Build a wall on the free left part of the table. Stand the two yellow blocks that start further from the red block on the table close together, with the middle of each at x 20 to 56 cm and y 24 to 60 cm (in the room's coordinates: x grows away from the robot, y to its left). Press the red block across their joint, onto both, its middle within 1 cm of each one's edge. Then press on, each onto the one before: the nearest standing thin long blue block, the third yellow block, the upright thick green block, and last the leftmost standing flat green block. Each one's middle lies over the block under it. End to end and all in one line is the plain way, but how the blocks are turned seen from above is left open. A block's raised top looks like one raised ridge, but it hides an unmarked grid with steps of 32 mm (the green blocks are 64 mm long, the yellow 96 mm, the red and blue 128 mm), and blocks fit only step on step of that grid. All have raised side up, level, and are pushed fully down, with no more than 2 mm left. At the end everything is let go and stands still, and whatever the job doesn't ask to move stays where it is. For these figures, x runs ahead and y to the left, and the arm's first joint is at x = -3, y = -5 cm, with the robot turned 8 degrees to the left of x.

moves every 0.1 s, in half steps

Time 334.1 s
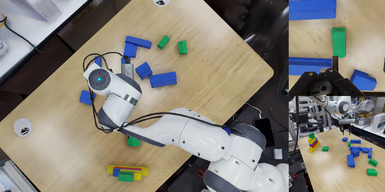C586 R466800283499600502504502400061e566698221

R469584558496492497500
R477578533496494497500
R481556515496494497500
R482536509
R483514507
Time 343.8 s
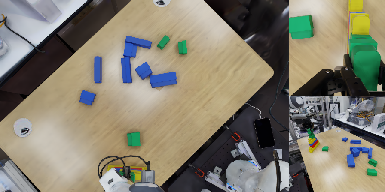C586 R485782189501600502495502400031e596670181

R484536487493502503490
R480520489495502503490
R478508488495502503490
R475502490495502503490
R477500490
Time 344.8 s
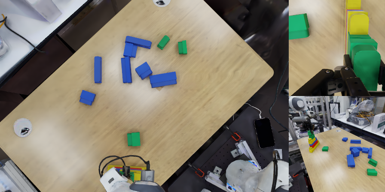C586 R484786188500600501494501400031e593671182

R490498496
R496498499
hold
R504498501
R506498501
R506498501
R506498501
R506498501
R506498501
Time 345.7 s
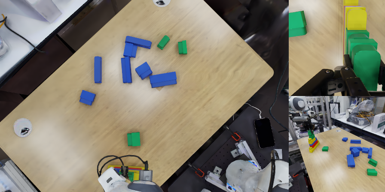C586 R482787187500600499493499400031e592671183

R506498501
R506498501
R506498501
R506498501
R506498501
R506498501
R504498501
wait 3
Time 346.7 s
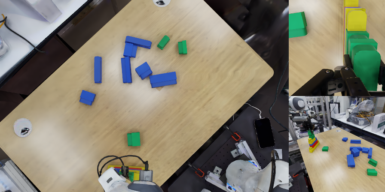C586 R483786187500600500494500400031e592671183

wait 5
R500504502
R500508502
R500512502
R498514502500500502490
R494518501
R488522500
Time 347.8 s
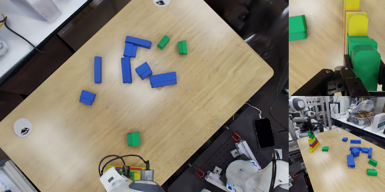C586 R484787187501600500494500400031e592671183

R484526501
R482530501
R486536500
R488542500
R490544500498500500490
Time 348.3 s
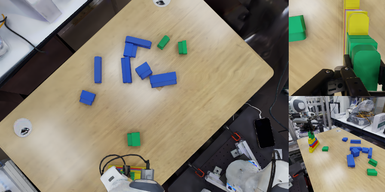C586 R484790187501600499494499400031e592671183

R488540502
R489542502
R490542500
R492548501498500500490
R494554499
R494562499498500498490
R496568499497500495490
R498574500
R500500500500500500490
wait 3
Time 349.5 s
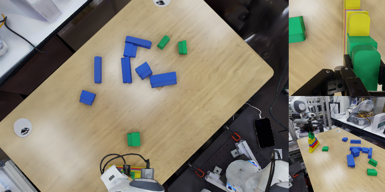C586 R485791188501600499493499400031e591671184

R500502500500500500525
R500502500500500500525
R500502500500500500525
R500500500500500500517
R498500500500500500508
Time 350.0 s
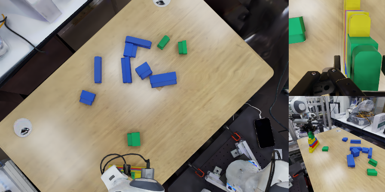C586 R485791188501600499493499400056e591671184

hold
hold
hold
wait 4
R498490500
R498480500
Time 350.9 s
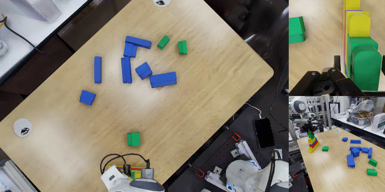C586 R485791187501600499493499400056e591671183

R498454500
R500428500
R510394500500500500524
R520370499500500500524
R551374498500500500521
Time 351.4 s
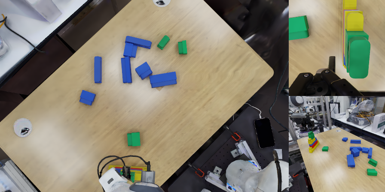C586 R486777187501600498493499400072e598670180

R578386496500500500512
R594416497
R603444500
R597466503
R587480504
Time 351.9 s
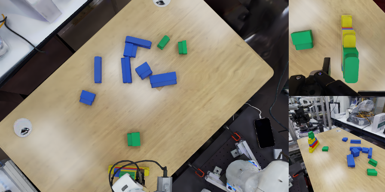C586 R500763186502600499493499400080e614668172

R564486502
R549490500
R531494499
R518498499
R510500500
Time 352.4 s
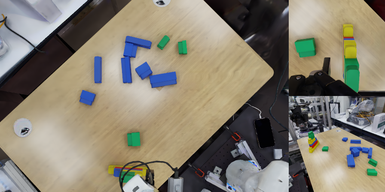C586 R506761186501600499493500400080e622669168

R506502501
hold
hold
hold
hold
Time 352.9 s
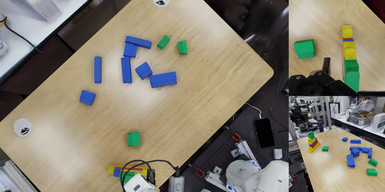C586 R507761187501600498493498400080e623669169

hold
hold
hold
hold
hold
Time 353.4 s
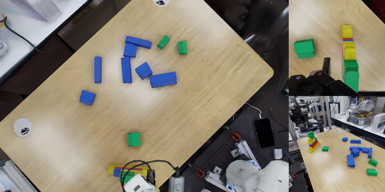C586 R507761186501600498493498400080e623669169

hold
hold
hold
hold
hold
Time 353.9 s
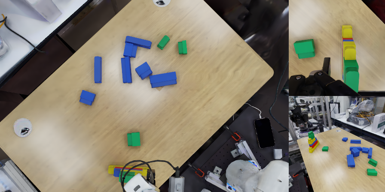C586 R507761186501600498493498400080e623669169

hold
hold
hold
hold
hold
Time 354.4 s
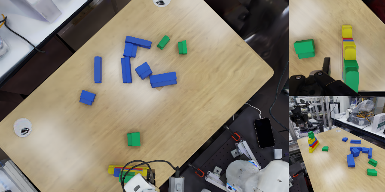C586 R507761186501600498493498400080e623669169

done
